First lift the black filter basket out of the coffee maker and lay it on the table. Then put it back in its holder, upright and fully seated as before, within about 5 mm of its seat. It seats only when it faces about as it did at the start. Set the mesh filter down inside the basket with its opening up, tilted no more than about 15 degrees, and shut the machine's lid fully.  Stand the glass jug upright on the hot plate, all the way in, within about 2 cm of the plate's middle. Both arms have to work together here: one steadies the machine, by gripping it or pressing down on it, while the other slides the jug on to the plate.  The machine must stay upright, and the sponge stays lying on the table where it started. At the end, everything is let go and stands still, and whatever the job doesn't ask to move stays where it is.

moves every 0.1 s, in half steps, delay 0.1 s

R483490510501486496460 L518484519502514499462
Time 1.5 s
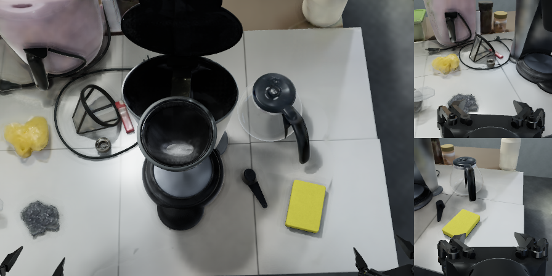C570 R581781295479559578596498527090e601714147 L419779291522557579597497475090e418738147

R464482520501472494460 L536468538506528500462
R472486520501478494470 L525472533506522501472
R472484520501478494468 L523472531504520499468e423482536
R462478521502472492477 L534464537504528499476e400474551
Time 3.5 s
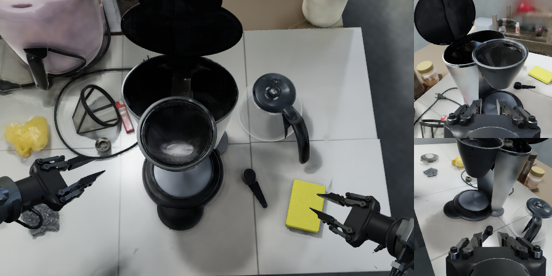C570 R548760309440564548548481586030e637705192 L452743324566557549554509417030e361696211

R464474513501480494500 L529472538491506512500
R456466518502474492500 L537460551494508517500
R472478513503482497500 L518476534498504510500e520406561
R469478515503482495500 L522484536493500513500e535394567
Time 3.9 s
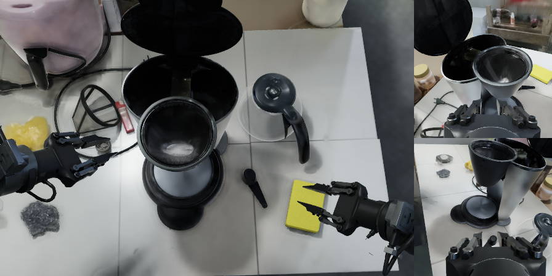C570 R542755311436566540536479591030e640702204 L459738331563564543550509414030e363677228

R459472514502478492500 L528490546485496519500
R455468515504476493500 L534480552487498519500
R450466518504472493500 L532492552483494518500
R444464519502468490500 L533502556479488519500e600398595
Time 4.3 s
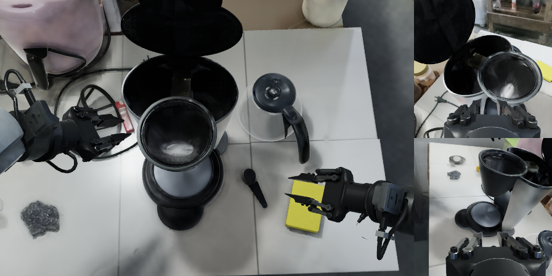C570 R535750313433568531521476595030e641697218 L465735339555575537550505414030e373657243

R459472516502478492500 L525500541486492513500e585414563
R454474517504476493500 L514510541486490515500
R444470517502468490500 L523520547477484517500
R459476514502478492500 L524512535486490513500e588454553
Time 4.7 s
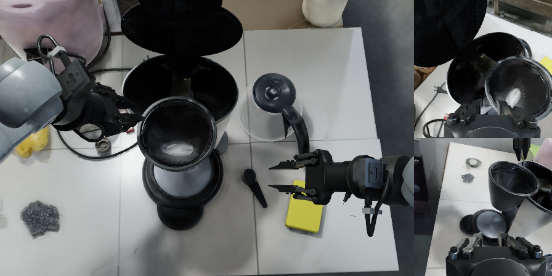C570 R526744316432571520502475597030e640689235 L471737347543585529557499418030e389643257

R457480516504476491500 L505500520e552460513
R447478515502468490500 L488498505
R436476523503464486500 L495498503
R437482521503466486500 Le532470496
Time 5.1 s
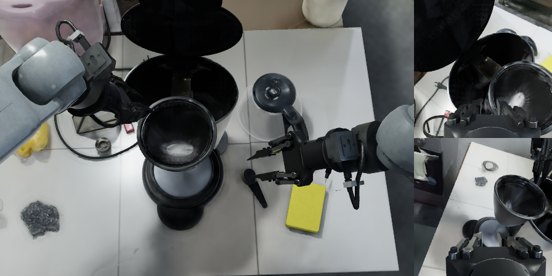C570 R517740319434575507481474595030e634680252 L472738351539588527559499419030e400636263

R458490512504478493500e461478564 Le543462494
R466496512502480492500e463486555 L493498502
R466502510500478492500
R462500513502478492500 Le542468496
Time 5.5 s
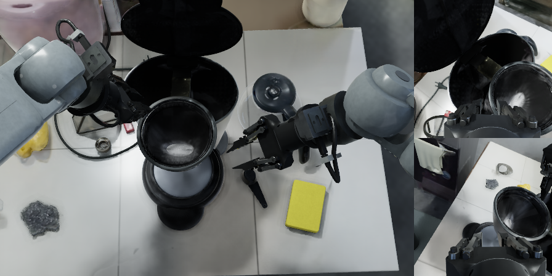C570 R509738322438579498463474589030e625674265 L472738351539588527559499419030e405632262

R476502506501486496500 Le553460495
R482504506501490496500 L496498501
R484506504499490496500
R483506504499488496500 Le538476495
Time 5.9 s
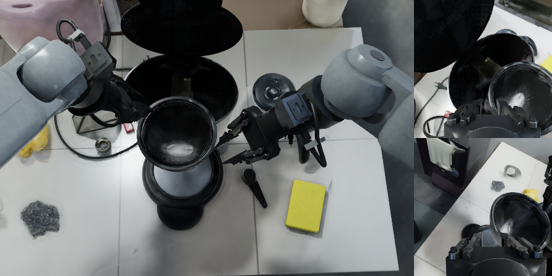C570 R504738324442581492453475584030e618671274 L472738351539588527559499419030e410629262

R484504504501490496500 Le545472495
R486504505501492496500
R489504503501492496500
R489504503501492496500
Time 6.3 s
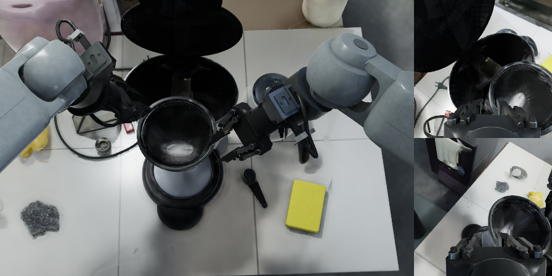C570 R502738325444582488447475581030e614670277 L472738351539588527559499420030e414626262

R489504503500492498500 Le527486499
R491504502e483484508 Le527486499
R498504501e491484502
hold
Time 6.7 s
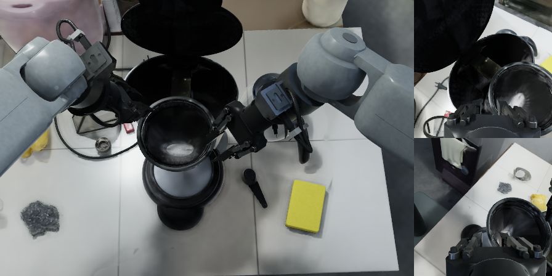C570 R500739325445583486444476579030e612668279 L472738351539588527559499419030e416625261

hold
hold
hold
hold
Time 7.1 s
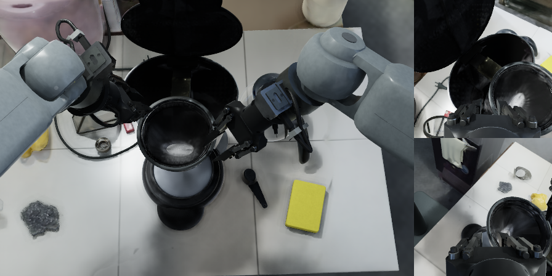C570 R500739325446583487444476579030e611668279 L472738351539588527559499419030e417625262

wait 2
R487514495 L509518504
R476526488 L517532506
R481526485 L516530504
R485526486 L514524503
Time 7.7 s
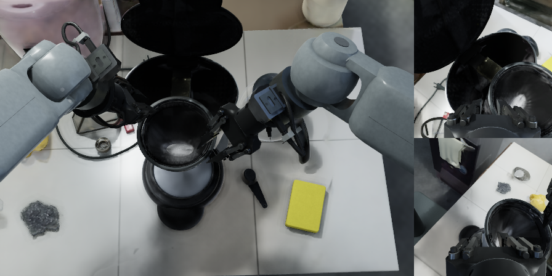C570 R497741324445583487444475579030e610668280 L475742351539588527559499420030e418626264

R484524490 L513522505
R485524486 L514524503
R488520489 L511518505
R494514492 L507512504
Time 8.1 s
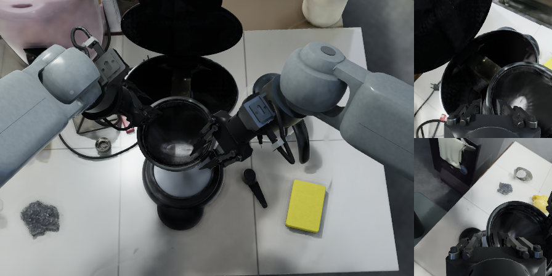C570 R494745323445583487444475579030e609669282 L477746352539588527559499419030e419628267

R502510492 L502504507e490512508
R506506491 L498502510e488512507
R506504491 L495500511
R508502492 L494500509
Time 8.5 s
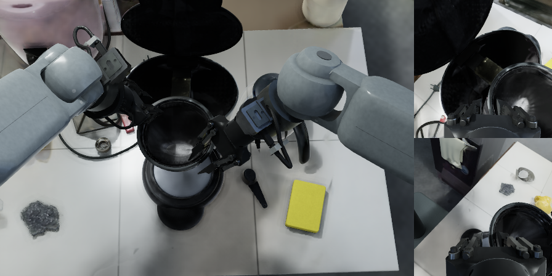C570 R494746321445583486444476579030e610669282 L477747354539588527559499419030e418629268

R510502492 L493500511
R510502492 L491502512
R507502496 L491502510
R507502496 L491502510
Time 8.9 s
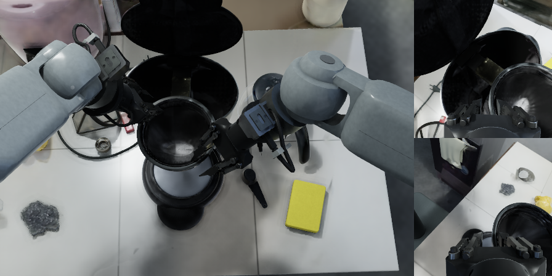C570 R495746320445582487444475579030e611669281 L477747354540588526559497419030e418629268

R505502495 L492502508
R505504495 L492502508
R505504495 L492502508
R505504495 L492502508
R505502495 L492502508
R505502495 L492502508
R505490495 L491488510
R506478493 L491476510
R502466499498500500492 L491462512
R498462501498500500492 L492458515
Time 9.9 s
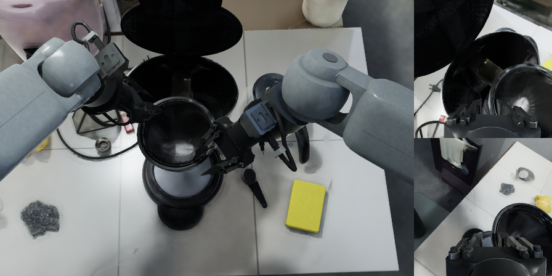C570 R496742320445583487444476579029e611668280 L477743353540588525559497419030e418628267

R493466504500500500483 L492464515
R491472504500498500486 L491470512
R491480504498498500479 L491478510
R491486504498498500485 L491482512
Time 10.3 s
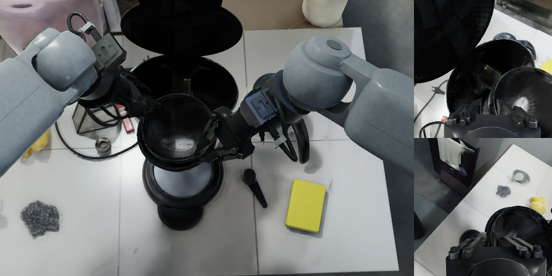C570 R495736323445583488445475580007e610666280 L477738354540588526559497419030e418627265

R494494499498498500493 L491488512
R498498493 L491492512
R498500491 L493496511
R498500491 L493496511
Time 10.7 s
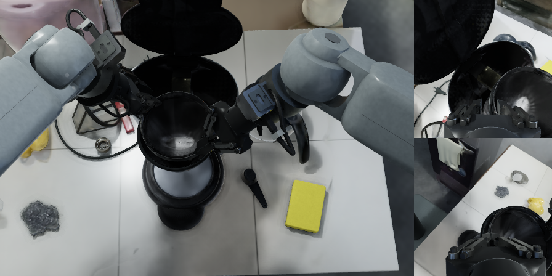C570 R494735324445583488445475580002e608665281 L477737354540588526559497419030e418626264

R498500491 L493496511
R498500491 L494496509
R498500491 L494498509
R498500491 L494498509
R495500495 L501492496
R492500498 L510486484
R494496499 L497462479
R496492501 L479446476
R498490501 L469444484
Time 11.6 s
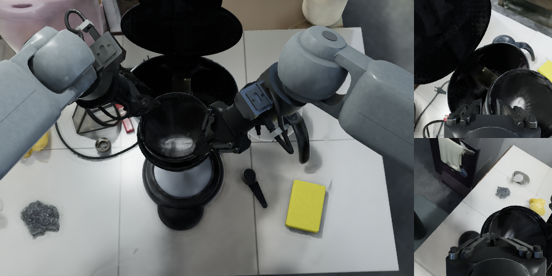C570 R494735323446583486444477579002e608665282 L475730351539588527559499419030e418623260

R498468501 L453470496e496486474
R498446501 L438494507498502500500e496496491
R495442503e492466490 L433504512
R508442494e503464480 L453510513500510502511
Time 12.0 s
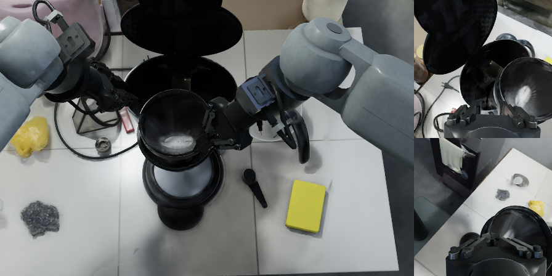C570 R494729323446583486444477580002e608663281 L466726351539588527558499419030e416621256

R525440484 L469522509499518504511
R530434481 L473526510497518505508
R536440478 L475528508497520505500
R544448472 L479530511499522506500
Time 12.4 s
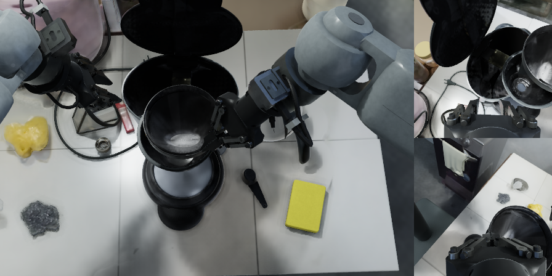C570 R498718319446583485443477579002e610657275 L458729353539590521548500412040e415624259

R551452470e536482447 L481532510498522508500
R531468483e520480462 L490520506499512504500
R538488487 L492518506497512503500
R555502477 L486526505497520505500
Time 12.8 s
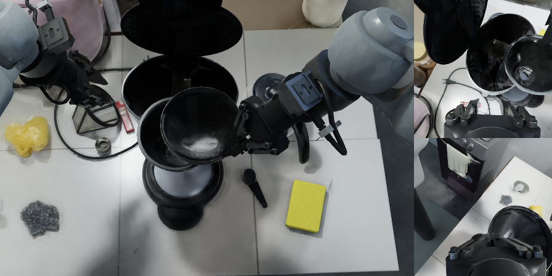C570 R506711314446583486444477579002e616655267 L455734355538591516536501407040e415627264

R569502472 L483532508498522508500
R545500485 L490522506499514504500e493520521
R535518484e526504461 L492520506497514503500e491524520
R539540477e530510456 L490526508497520505500
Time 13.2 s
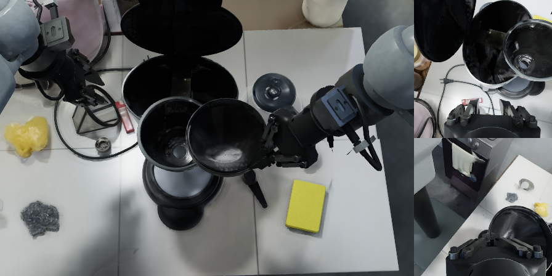C570 R516712309446583486444477579002e623659260 L452738356535593510524502403040e416631269

R547548469 L487532509499522506500
R530530481 L494520507499514504500
R516538485 L495520505497514503500
R514554487 L492526508499520506500
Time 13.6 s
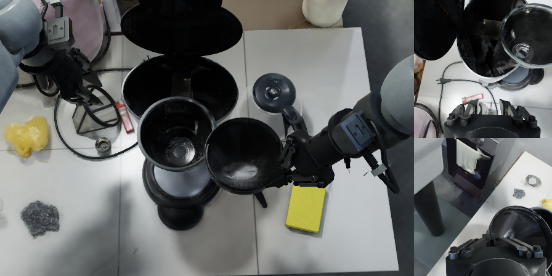C570 R523721304446583487444476579002e629662253 L449743358532594504509501400040e417636274

R516570477e519520476 L487534509499520506500e499532529
R510548484e511506482 L493522504497514503500e493526519
R508548485 L494522507497514503500
R506558491 L493526511499520506500
